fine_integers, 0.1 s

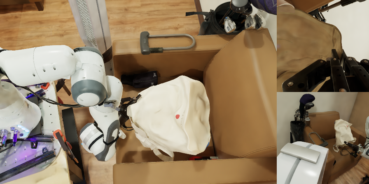R 505 -2 -14, 86 42 29, -50 59 64, 8. Camera 360 -536 1112, 12 45 -89, 96 -28 -1
50540,-240,-1388,1852,13296,10047,850

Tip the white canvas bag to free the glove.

50554,-1050,-1896,1466,12891,9104,0
